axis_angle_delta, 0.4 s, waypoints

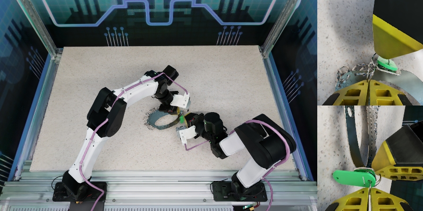R 305 -118 55, 72 54 -44, 37 23 90, 3. L 336 -80 48, -16 -50 -85, -94 34 -2, 2. Camera -159 -2 953, 50 1 -86, 0 -100 -1

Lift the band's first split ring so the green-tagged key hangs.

right position: -0.1 0.0 -0.3; rotation: -0.47 0.88 -0.07 1.0; gripper: 0.0
left position: -0.3 -0.3 -0.2; rotation: -0.59 0.46 -0.66 1.4; gripper: 0.0
